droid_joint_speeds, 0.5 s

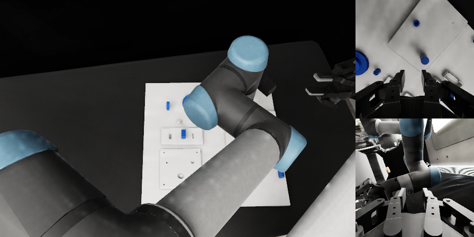R joints -230 -48 80 -12 -51 92, 480 -372 262, 0 97 26, 26 -25 93, 30. L joints -233 -58 88 -120 -90 8, 506 -200 92, 0 0 -100, -87 -49 0, 29. Camera 116 16 900, 47 -9 -88, -20 -98 0

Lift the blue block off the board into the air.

[0.00, 0.00, 0.00, 0.00, 0.00, 0.00, 0.65, 0.20, -0.07, 0.26, -0.19, 0.00, -0.95, 0.66]
